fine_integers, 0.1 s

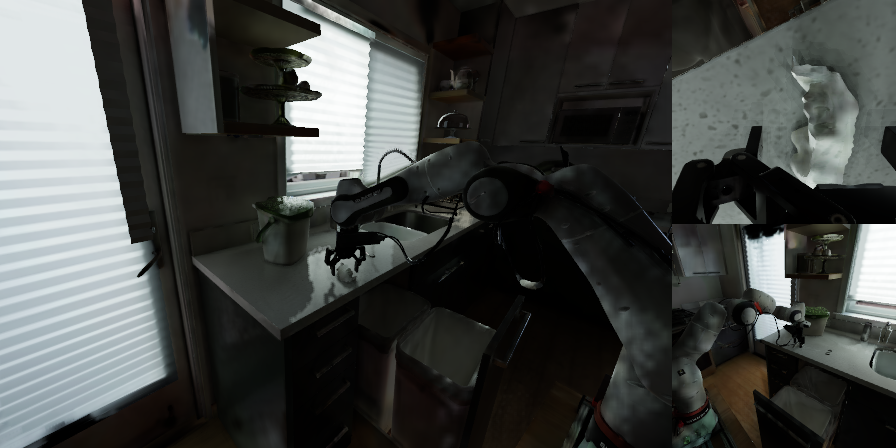R 739 36 15, 0 0 -100, 30 96 0, 84. Camera 56 614 477, 76 -59 -29, -61 -80 3
73949,3573,1536,4701,31050,-13,8380

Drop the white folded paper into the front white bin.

73972,3511,1492,4641,31073,-18,7945
